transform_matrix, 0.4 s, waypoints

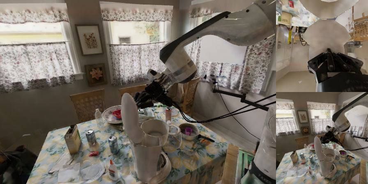R 493 239 465, 27 86 -43, -96 29 -1, 0. Camera 158 552 722, 63 -68 -36, -75 -66 -7
matrix: -0.112 -0.957 0.267 0.493 -0.411 0.289 0.865 0.239 -0.905 -0.013 -0.426 0.465; gripper: 0.000

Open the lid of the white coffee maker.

matrix: -0.127 -0.957 0.262 0.506 -0.415 0.291 0.862 0.258 -0.901 0.001 -0.435 0.460
